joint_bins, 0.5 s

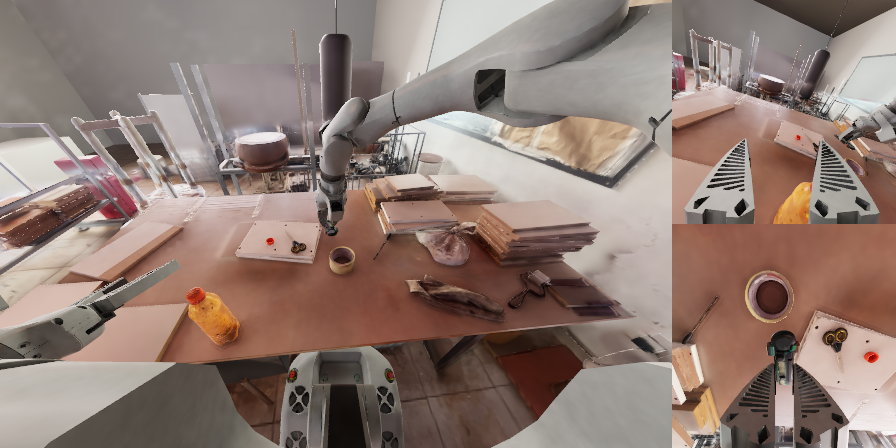R joints 41 -8 -124 -78 -10 28 48, 453 54 121, 32 8 -95, -20 98 2, 32. L joints 159 -10 -63 -159 -72 19 -25, 127 413 243, 94 -1 -35, 10 -94 32, 119. Base. Camera -107 25 566, 78 0 -63, 0 -100 0

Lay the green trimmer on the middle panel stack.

113 156 130 173 73 156 77 0 128 128 128 128 128 128 128 255 128 128 128
